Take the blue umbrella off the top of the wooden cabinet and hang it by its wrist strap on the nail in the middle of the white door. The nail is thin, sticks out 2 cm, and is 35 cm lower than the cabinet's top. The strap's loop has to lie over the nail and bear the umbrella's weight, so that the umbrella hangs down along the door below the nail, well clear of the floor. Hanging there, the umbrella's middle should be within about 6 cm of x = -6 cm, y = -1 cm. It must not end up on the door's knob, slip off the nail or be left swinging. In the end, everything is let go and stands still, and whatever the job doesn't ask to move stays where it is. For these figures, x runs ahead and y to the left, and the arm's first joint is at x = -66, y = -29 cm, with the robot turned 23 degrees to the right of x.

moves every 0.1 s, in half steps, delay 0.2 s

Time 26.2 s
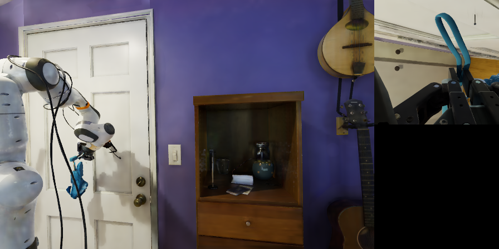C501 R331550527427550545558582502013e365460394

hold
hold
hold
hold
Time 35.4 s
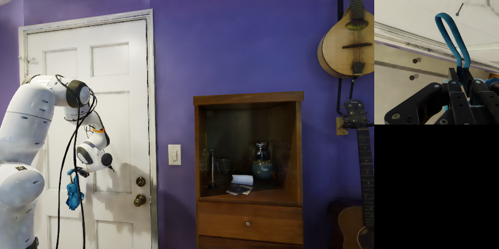C501 R319571534419528552540590515012e378469418

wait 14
R496504503
R492508503500498502490
R485518506502496502490
R477526509503494504490
R480526519503494504490
R486522528503496504490
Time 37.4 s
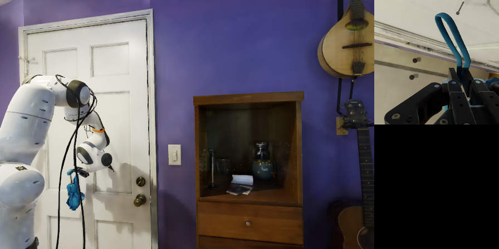C501 R319571534419528552540590515012e379469418

R495518535
R499514538
R501518536504500499490
R501520534
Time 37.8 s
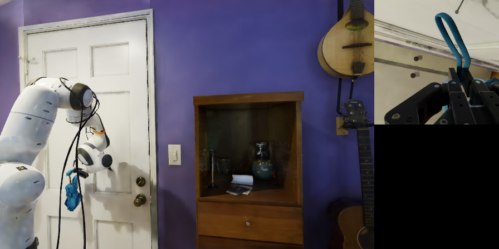C501 R317573535418527550539591515012e380471421

R498526529503502494490
R495532525505504491490
R495534523506506487490
R497534523508506485490
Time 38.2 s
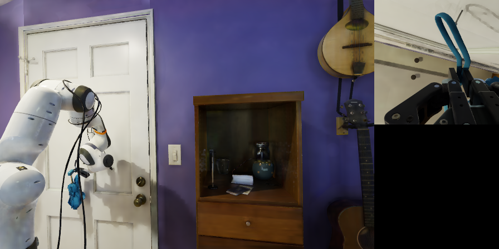C501 R317573538418527550539591516012e381472423

R501532524512510480490
R508532527515512476490
R510532527517514474490
R513530524516514472490
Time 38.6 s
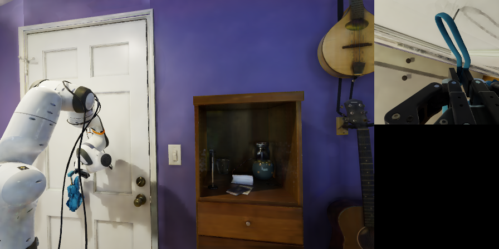C501 R317576540421531552546587518012e379472424

R515528522516514470490
R519526520516512470490
R514520514513510476490
R516516514513510476490
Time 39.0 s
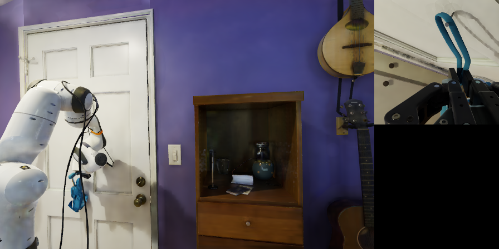C501 R318579542428537559558579520012e377472424

R518516514513510474490
R516514512511508478490
R515512510509506479490
R516512512509506479490
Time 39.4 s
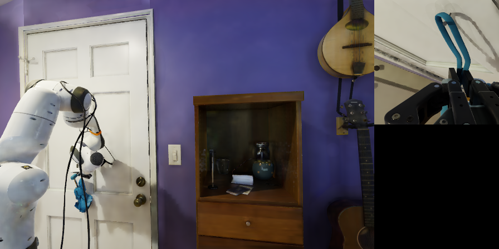C501 R319580544434540563565573522012e376472425

R513512510508506483490
R513510510506504487490
R511510509507502489490
R511508509505502489490
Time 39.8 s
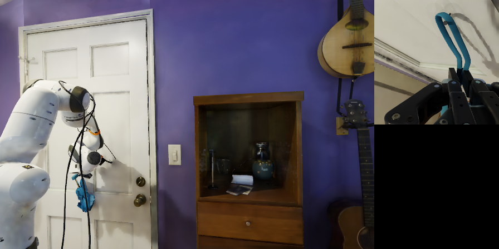C501 R320581544438542566570568522012e375472424

R509508509505502491490
R509508509505502491490
R509508507505502491490
R509508507503502494490
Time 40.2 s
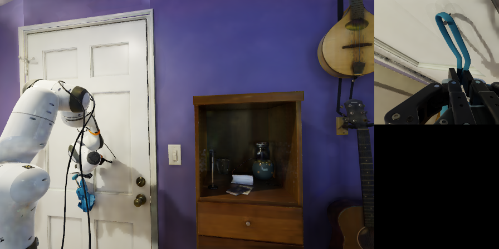C501 R320581544439542566571567523012e374472424

R507506505
R504506503
R504506503
R504506503
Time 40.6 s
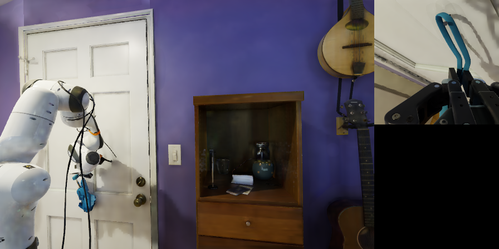C501 R321581545440543568573564524012e374472424

R505506505502502498515
R507508507506502497515
R510510511511502494514
R505512509513500492506
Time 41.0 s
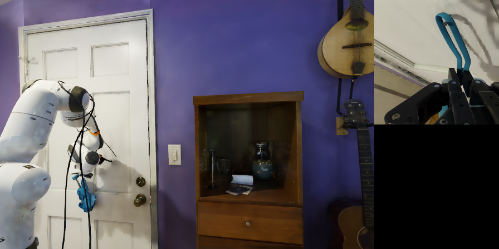C501 R321581545441543568574563524016e374472425

R499514506515498494500
R496516503515496494500
R504514497510496499500
R511512492506496501500
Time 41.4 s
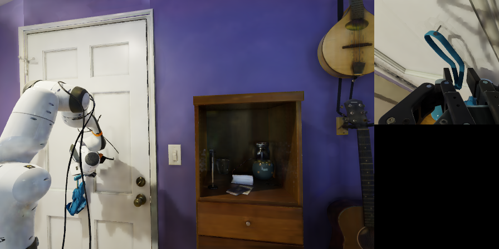C501 R325581548445542572578557526026e374472425

R518510485
R521506479501496506500
R530502468499496506500
R538496455499494506500
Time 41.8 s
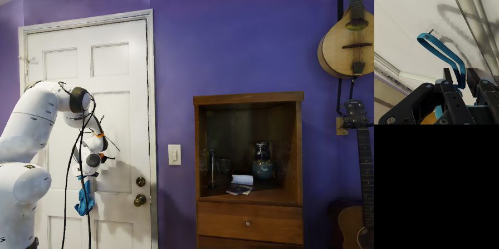C501 R328582549446540574580553529026e374473426

R550492439497496506500
R549486429497496508500
R540482424495494509500
R517486431495494509500
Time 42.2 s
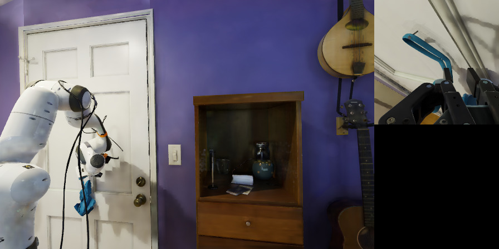C501 R336582548447539575580552529026e376472424

R507488432495494509500
R500490436495494509500
R500494437495494511500
R500494441495494511500
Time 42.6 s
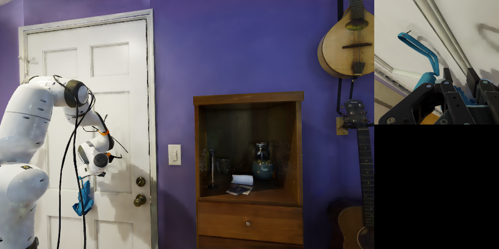C501 R342580543448539576581551529026e376469418

R501496445495494511500
R499496448493494509500
R497496448493494509500
R495496448493494509500
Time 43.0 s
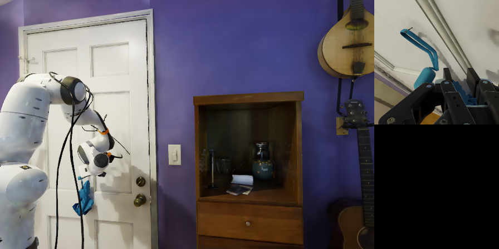C501 R344579540448539576581551529026e376467415

R493498450495494509500
R490500457495494511500
R489500461495494511500
R487502463493494511500
